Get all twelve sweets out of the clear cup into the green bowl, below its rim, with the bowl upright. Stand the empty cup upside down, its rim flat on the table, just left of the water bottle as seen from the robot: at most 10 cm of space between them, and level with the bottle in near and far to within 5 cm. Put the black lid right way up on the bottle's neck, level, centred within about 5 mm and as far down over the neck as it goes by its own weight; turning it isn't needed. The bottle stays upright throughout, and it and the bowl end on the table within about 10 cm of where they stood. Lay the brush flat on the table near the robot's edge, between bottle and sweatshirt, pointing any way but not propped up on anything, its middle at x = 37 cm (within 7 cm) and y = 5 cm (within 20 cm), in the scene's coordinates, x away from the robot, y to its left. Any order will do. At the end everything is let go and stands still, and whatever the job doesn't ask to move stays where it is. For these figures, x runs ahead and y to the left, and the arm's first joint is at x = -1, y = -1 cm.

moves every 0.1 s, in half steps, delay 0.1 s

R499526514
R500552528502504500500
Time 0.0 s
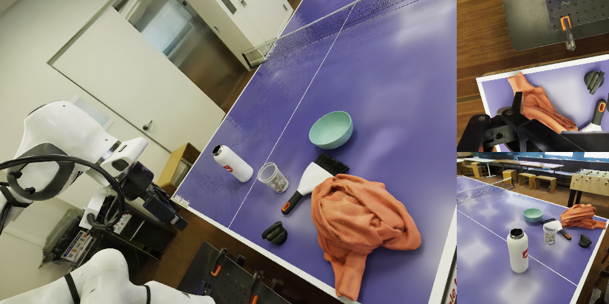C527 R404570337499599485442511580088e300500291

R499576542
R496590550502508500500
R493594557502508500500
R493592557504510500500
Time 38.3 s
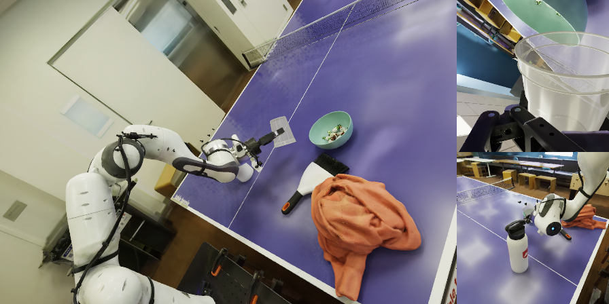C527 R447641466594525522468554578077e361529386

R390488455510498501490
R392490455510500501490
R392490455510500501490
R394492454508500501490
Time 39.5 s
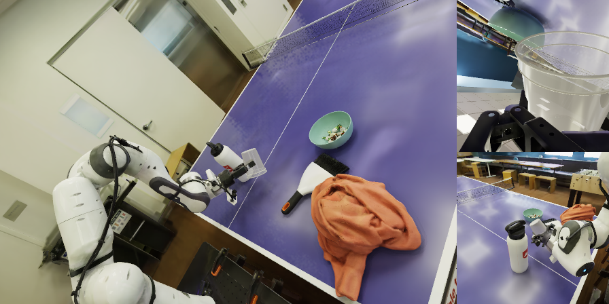C527 R402647457593522529465542584077e345524387

R399494466508502501490
R399496470508502501490
R400498474510502501490
R400500478510502501490
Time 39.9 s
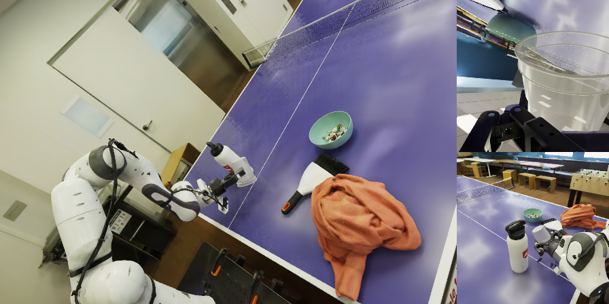C527 R387648455593521530464537585077e339524388

R400504482510502501490
R401506486510502501490
R403508492510502501490
R404508504510502499490
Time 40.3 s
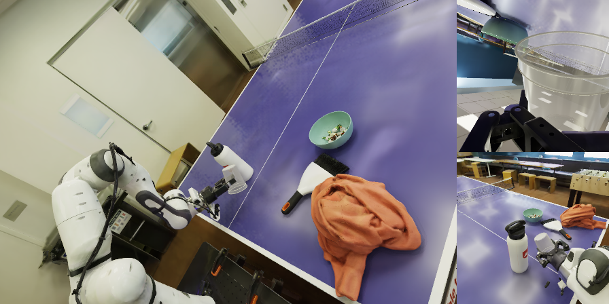C527 R373649455592520533462532587077e333526390

R405508514510502499490
R407508518510504501490
R412508529508504501490
R417506539508504501490
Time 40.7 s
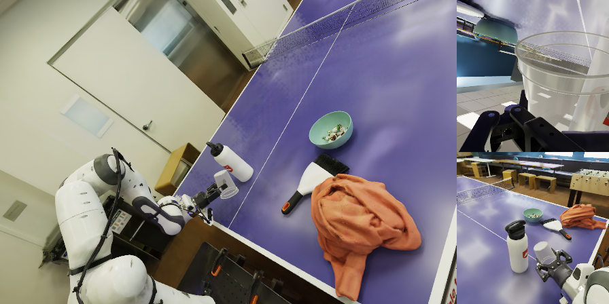C527 R358650459592519536460527588077e327530392

R421506544508506501490
R430506554508506501490
R435506563506506504490
R441506569504506504490
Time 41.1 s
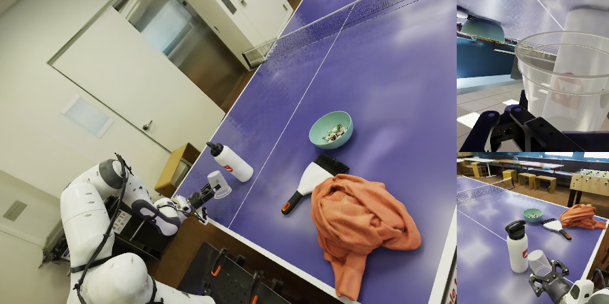C527 R347650468591517538459521589077e322535394

R456506576502506506490
R466506581502506506490
R475508584503506508490
R487512589503506510490
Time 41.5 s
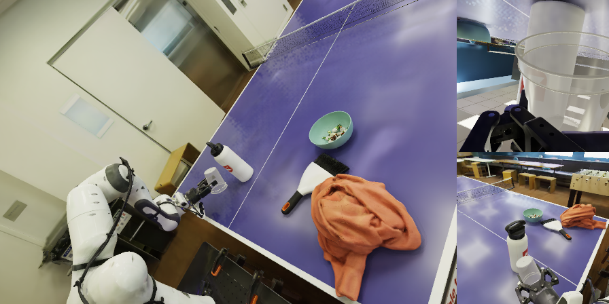C527 R342650480591518538460515590077e320541396

R498516594501504514490
R506518598501502516490
R518516601501500516490
R530516600501500518490
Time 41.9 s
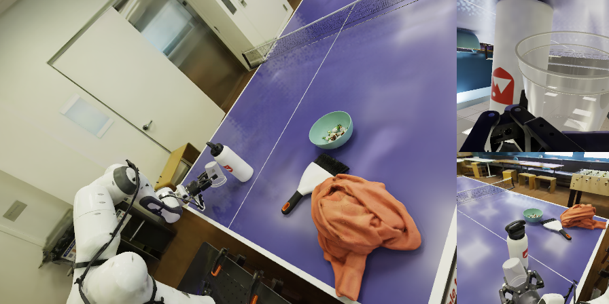C527 R342651493590522537460508591077e320547398

R534516600501500518490
R542524595501500516490
R546530593501500516490
R538532577501498514490
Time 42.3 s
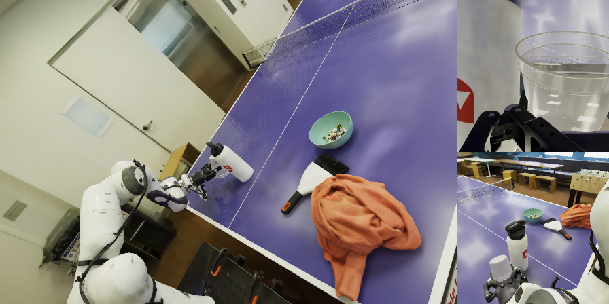C527 R348652506589528537461501592077e324553400

R531542556499498510490
R523548538496498506490
R512544525496498502490
R503538518494496502490
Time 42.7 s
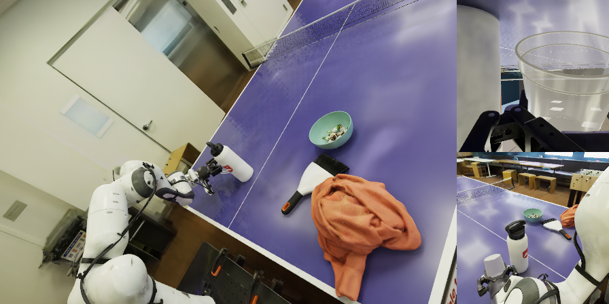C527 R353658512588531537462498592077e326559401

R499530514494496502490
R497522514494496502490
R495516512494496502490
R495514510494496502490
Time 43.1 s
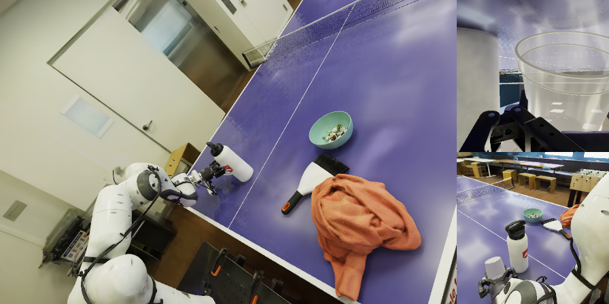C527 R354662513588531537462498592077e326563402

R493520509494496504490
R493524507492496505490
R490532505493496507490
R488540501493496509490
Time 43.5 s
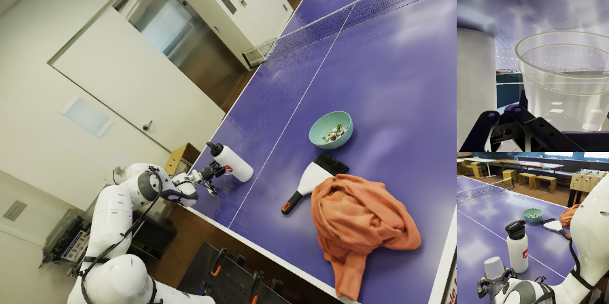C527 R354662513587531537462498592077e326564402

R486554499491496511490
R482570495489496515490
R475576492489496517490
R469582488487496519490
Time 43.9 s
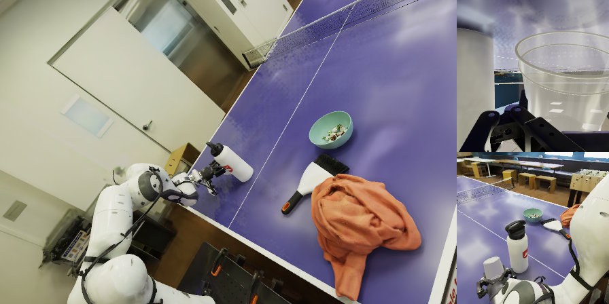C527 R353662514587531537461499592077e326565402

R463584485488496521490
R456586481488496523490
R450584478486498523490
R444584474486498525490
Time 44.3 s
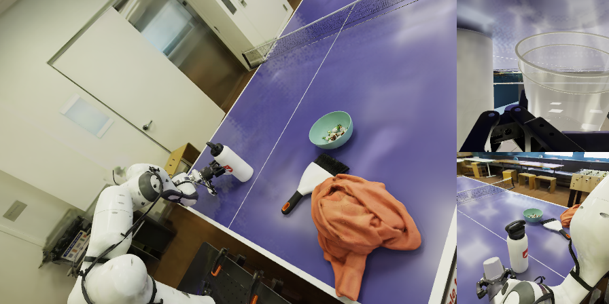C527 R353662514587532537461499592077e326565402

R439580471486498525490
R443574468486498525490
R460552473489498519490
R474530476491498513490
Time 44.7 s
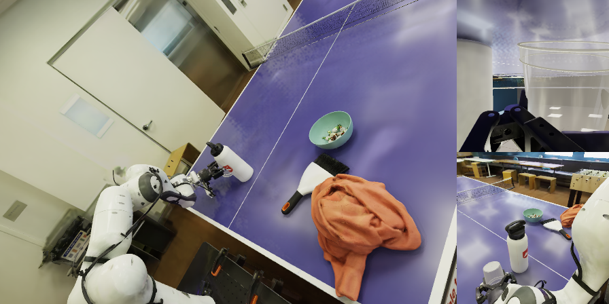C527 R348664513586535538460499592077e325565402

R482528477491500511490
R484526479491500511490
R484526479491500511490
R484526479491500511490
R484526479491500511490
R484526479491500511490
R484526479491500511490
R484526479493500511490
R486526479493500511490
R486524481493500511490
R486518481493500511514
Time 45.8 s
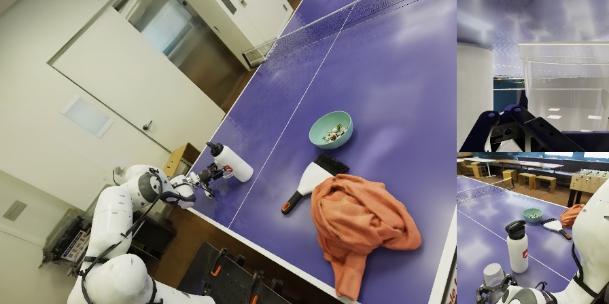C527 R347665513586535538460499592077e324565401

R486510479493500511512
R474498476493500511512
R470480472493500509506
R453456468494500504500
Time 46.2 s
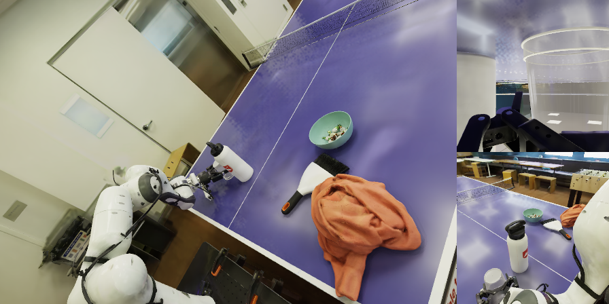C527 R344667511584539537460499592089e324564401

R439438461
R430430455
R446436430492500505500
R467448408487498511500
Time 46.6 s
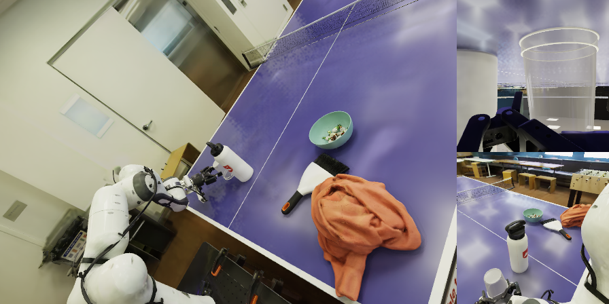C527 R334662508583542537459500591089e322557400

R490456400485498513500
R522462394483498517500
R541466392484496521500
R553468389482496524500
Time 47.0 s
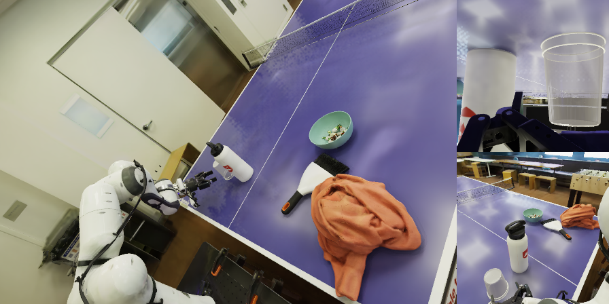C527 R332660497579550535457504590089e325545398

R561468389484498523500
R563464389486498523500
R562462393486498523500
R562462397488500523500
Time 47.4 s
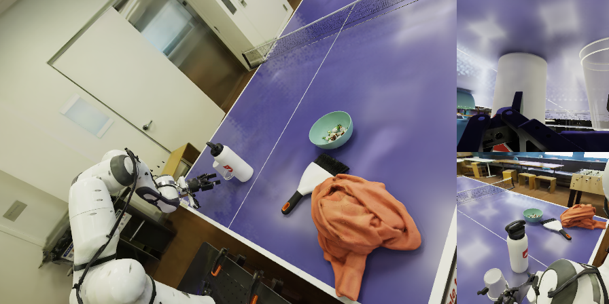C527 R341660484573561531456507589089e335532393

R564460399488500521500
R565460405488500521500
R565462407487500519500
R567462410487498519500
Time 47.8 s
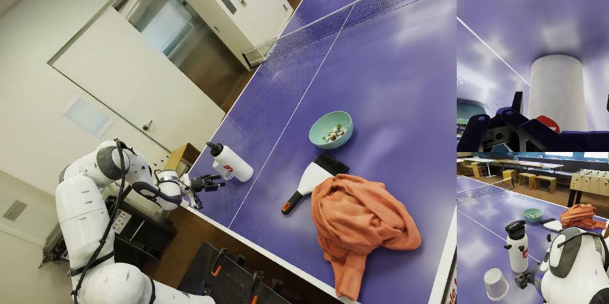C527 R351659472566571527456507590089e344522386

R565464412487498517500
R567464414489498517500
R569466416489498515500
R570468420491498515500
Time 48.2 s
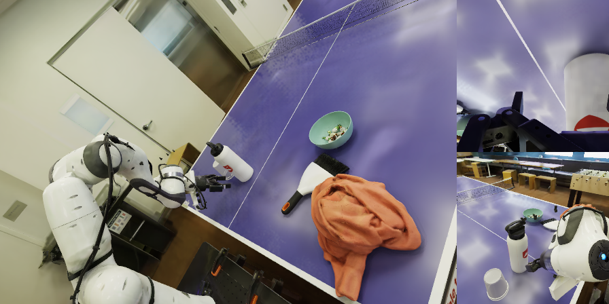C527 R362658461559578523456507590089e351515379

R572470422491498513500
R572470424491498513500
R572472426493498513500
R572472428493498513500
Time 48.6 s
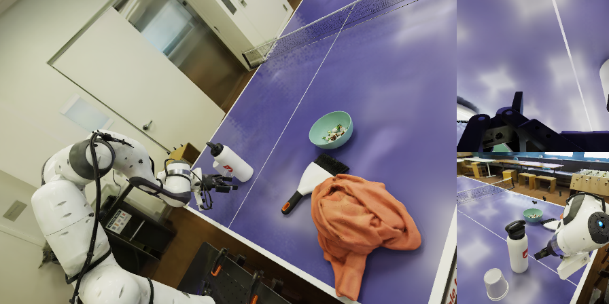C527 R373657451552583518457507590089e356510372

R572474428493498513500
R573474430493496511500
R573476430495496510500
R573478430495496510500
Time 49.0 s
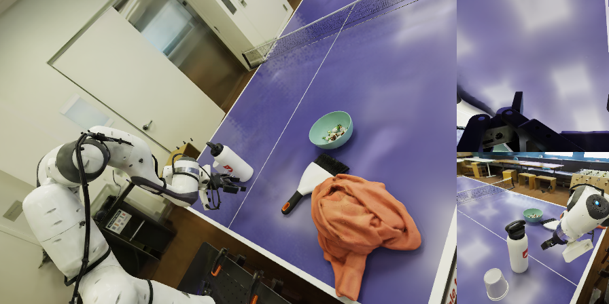C527 R384657441546588515459507591089e361507366

R571478432495496510500
R573480434495496510500
R573480434495498510500
R571480434495498508500
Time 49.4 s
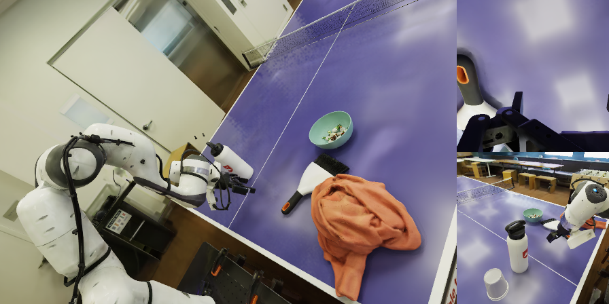C527 R396658432540591512459506591089e366506361

R571482434495498510500
R571482434495498510500
R569482436495498510500
R571484436497500510500
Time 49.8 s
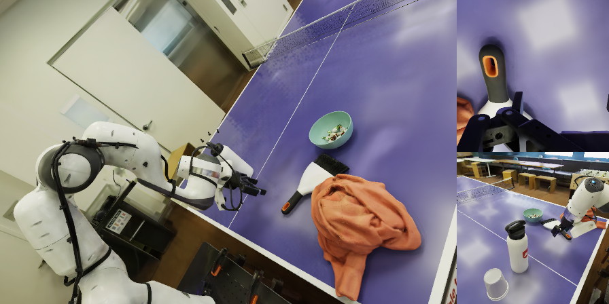C527 R407658423535593509460506591088e370505356

R565484441497500508500
R546484454496498506500
R537486461496496506500
R529486468498496504500
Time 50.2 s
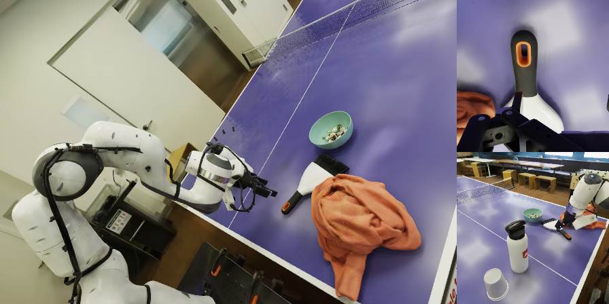C527 R417658415531595507461505592088e374505352

R528488470498496504500
R526488472
R522490476498498504500
R516490481
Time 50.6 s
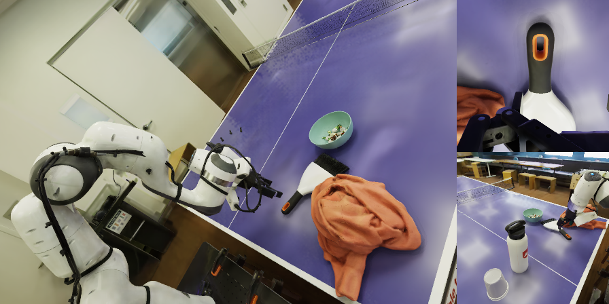C527 R421658412529595507462505592088e376505350

R513490483
R513492485498496504500
R513492483
R513492483
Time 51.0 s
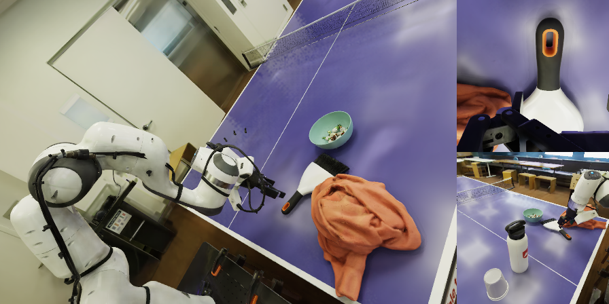C527 R424658410528596506462505592088e377505349

R507494487
R501494492
R498494496
R496494498
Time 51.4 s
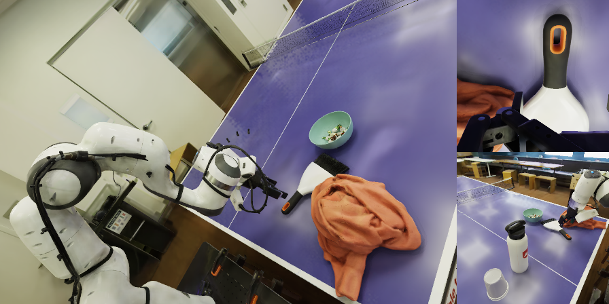C527 R425658408528596506462505592088e377505348

R496494498
R498494498
R498492498
R500492498
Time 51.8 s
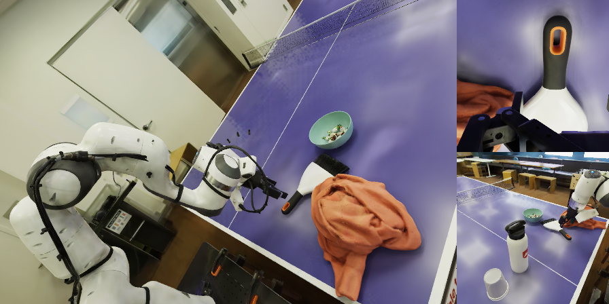C527 R425658408527596506460505592088e377505348

R500492498
R500492498
R500494498
R500494500
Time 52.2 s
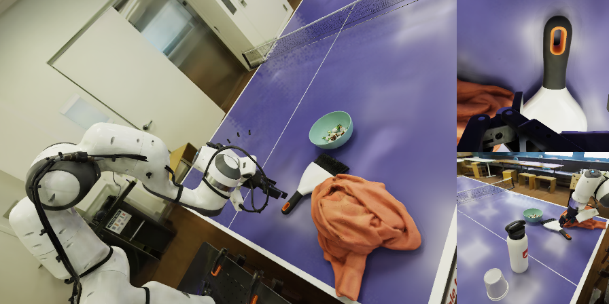C527 R425657408527596506460505592088e377505347

hold
hold
hold
hold
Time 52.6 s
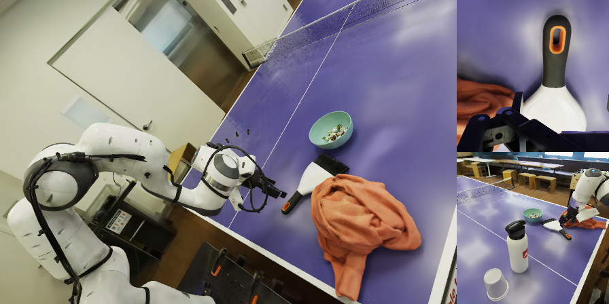C527 R425657408527596507460505592088e377505347

hold
R506528502498500500465
R512554503498500500465
R516570505498500500468
R521580510500500500478
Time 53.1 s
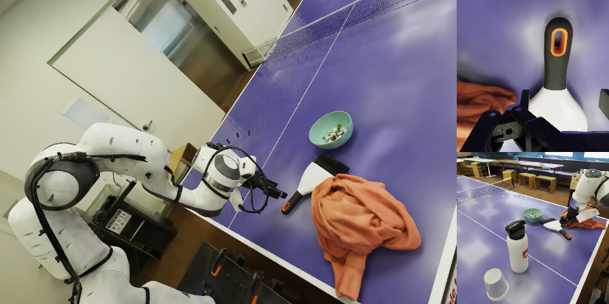C527 R425659407526596505460506591066e378506348

R524580518502502500487
R524576522
R522562522
R522554520
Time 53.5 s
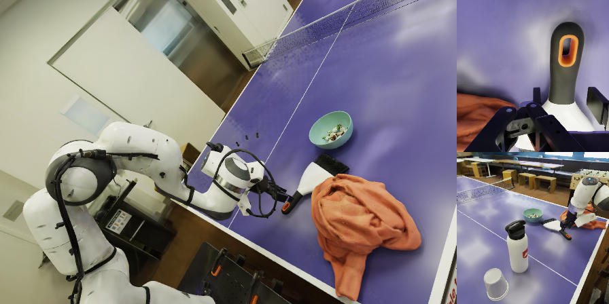C527 R426667407526597505460506592053e383511351

R520548518
R517544517
R515542517
R515542515
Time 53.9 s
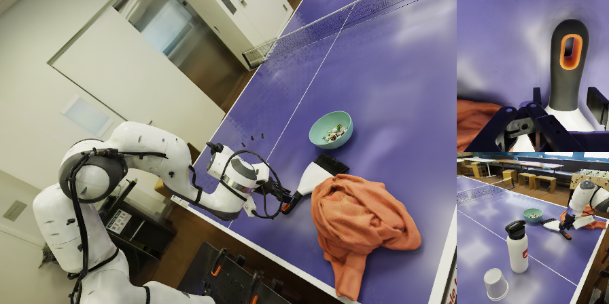C527 R428671407526596505461506592053e385515353

R513540515
R513542515
R511536513
R511530513
